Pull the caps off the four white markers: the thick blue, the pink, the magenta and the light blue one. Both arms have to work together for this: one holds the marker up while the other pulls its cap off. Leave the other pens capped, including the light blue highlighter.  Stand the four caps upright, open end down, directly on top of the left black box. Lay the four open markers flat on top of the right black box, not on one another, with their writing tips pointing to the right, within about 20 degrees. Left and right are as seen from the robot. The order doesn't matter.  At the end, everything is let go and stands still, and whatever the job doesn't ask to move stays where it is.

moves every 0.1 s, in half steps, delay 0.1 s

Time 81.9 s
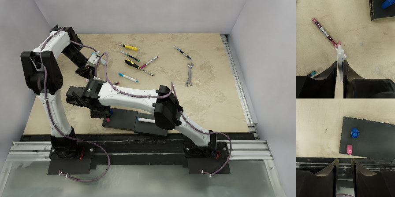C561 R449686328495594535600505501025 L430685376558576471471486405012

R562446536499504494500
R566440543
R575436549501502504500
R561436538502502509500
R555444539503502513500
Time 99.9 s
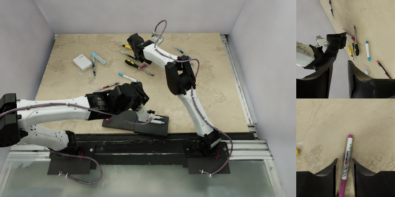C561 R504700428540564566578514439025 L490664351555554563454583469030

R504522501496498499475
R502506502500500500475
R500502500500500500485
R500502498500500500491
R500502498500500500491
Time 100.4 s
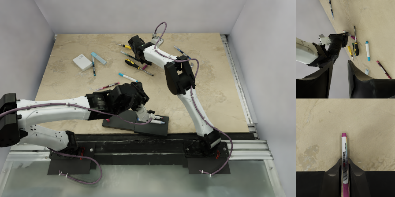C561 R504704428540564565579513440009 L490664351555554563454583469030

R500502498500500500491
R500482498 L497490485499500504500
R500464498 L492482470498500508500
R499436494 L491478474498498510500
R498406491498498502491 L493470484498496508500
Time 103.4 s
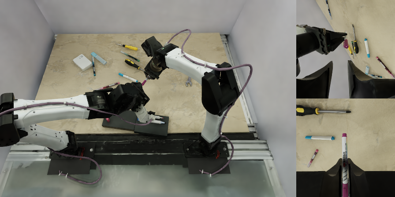C561 R499681379489590543580534450009 L489662350552558562449580468030

R484458478507498516492
R483454486507498514492
R479452491509498514492
R480454496508500512492
R480456496508500512492
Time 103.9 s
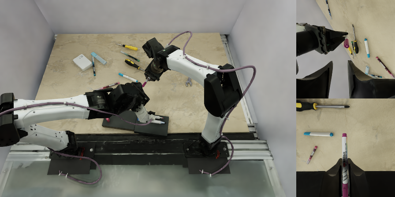C561 R500681377487590542580534451009 L489662350552558562449580468030

R482456496508500512492
R482456496510500512492
R484458497508500510492
R489468502507500508492
R493484503
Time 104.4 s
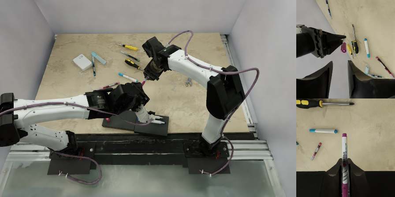C561 R498677376484588544579539452009 L489662350552558562449580468030

R497496505
R497498505
R497498505
R497500505
R499504504
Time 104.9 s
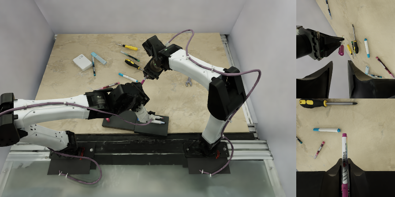C561 R497675376482587546578541452009 L489662350552558562449580468030

R502506500
R502508500
R502508500
R502508500
R502508500
R502508500
R500508500
R502506500
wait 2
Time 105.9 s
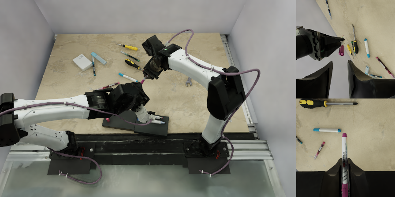C561 R497675376482587545578540452009 L489662350552558562449580468030

hold
L505510515
L510518531
L515524544500498502500
L520532547
L526528540
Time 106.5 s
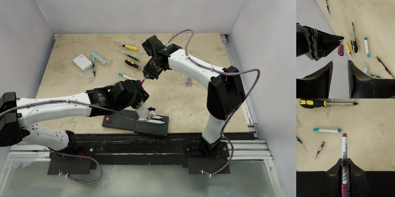C561 R497675376482587545578540452009 L489665355549560563450579464030

L527516535502506500500
L527504528504508499500
L527500524504508499500
L525498518504508499500
L523498515504506499500
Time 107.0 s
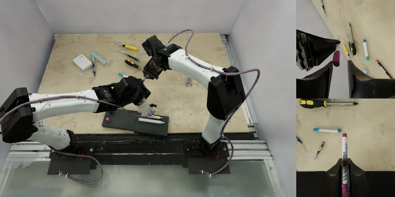C561 R497675376482587545578540452009 L490669360549561563449578464030

L520496511504506499500
L519496508504504501500
L517496506504504501500
L515496505504504501500
L513498505504504501500
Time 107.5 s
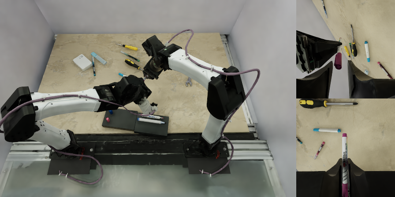C561 R497675376482587545578540452009 L491669361550560562450579464030

L513498505504504501500
L511498505504504501469
L510496502502504500469
L506496501502502500481
L502500498500502500488
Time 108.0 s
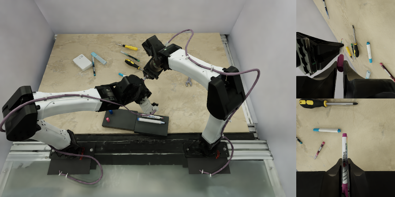C561 R497675376482587545578540452009 L492669361550559563449579466012

L502500498500502500488
L502500498500502500488
R505502507502502498492 L505496497
R509504514505504497492 L506494493500502498490
R516506522507508495492 L508488490499504496490
R520506529510510494492 L511484486499504496490
R528508539512514490492 L512480484499506494490
R536510549515518489492 L512474482500506492490
R544512559518522485492 L515470479502508490490
R551514566520524482492 L518466475502510490490
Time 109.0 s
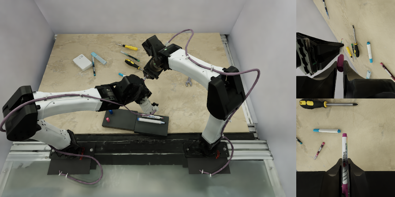C561 R497675377483587545578540452009 L493668361550560563448579466012

R558514574523528480492 L519462471503510488490
R565516580525530479492 L521458468501510488490
R549512564522524484492 L516462473501508488490
R526506539514514491492 L508474481500506492490
R512508519508508493492 L496488489
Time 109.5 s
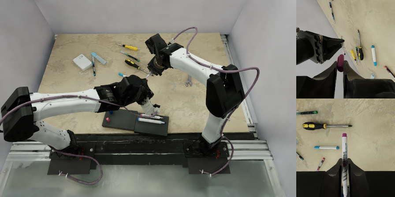C561 R504676386495583555575540448009 L497664358557556560450581471012

R512510513503506495492 L493492492
R515516514501502494492 L489488483
R519522516501498494492 L485484474496500499490
R522520503500486492492 L482494469491500504490
R524518485498474491492 L478514471486502509490
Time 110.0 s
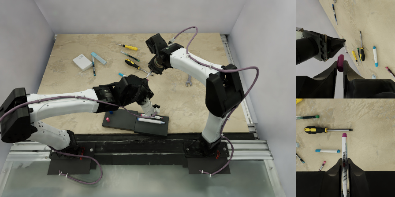C561 R506677388496583556576539448009 L497662357558555560451582471012

R520512465496460491492 L475530472479502514490
R518498453497452493492 L473542472472502516490
R516480446500446498492 L472542467467504519490
R514470446504442501492 L469544465465504519490
R512474445506440501492 L463550463462502522490
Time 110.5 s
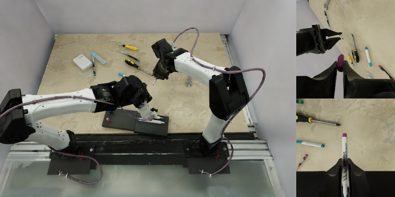C561 R511682380489586550589531466009 L495665351556566549443575465012

R512482443506440499492 L455558464460502524490
R512488443506440499492 L451556461458500526490
R510488443508440500492 L450556458458500526490
R510488447512440503492 L449556454456498525490
R510488447512440503492 L448558450455498527490
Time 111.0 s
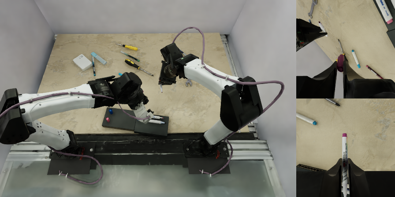C561 R515682369475586544596529497009 L490670346551579534435561454012

R508490446514440503492 L446554447453498527490
R507490448516440503492 L444550447453498527490
R505492448517440506492 L441544444453496527490
R505494448519440506492 L439542442453494527490
R502494451521440507492 L438540437451494526490
